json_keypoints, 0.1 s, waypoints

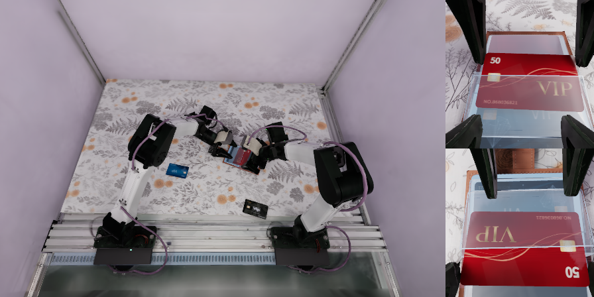R 314 -135 28, 23 55 -80, 92 -38 1, 92. L 348 -71 22, -31 -85 -43, -94 34 0, 59. Camera -110 4 850, 49 -4 -87, 0 -100 4
{"right": {"points": [285.8, -201.4, 123.8, 262.1, -114.0, 27.3, 365.5, -156.7, 28.0]}, "left": {"points": [385.1, 30.3, 74.1, 311.1, -57.7, 22.0, 384.9, -84.7, 22.1]}}

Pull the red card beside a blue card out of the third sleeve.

{"right": {"points": [285.5, -201.0, 123.9, 261.6, -113.8, 26.9, 365.8, -157.2, 27.9]}, "left": {"points": [383.2, 30.6, 70.1, 309.9, -56.0, 14.9, 383.2, -82.4, 14.1]}}
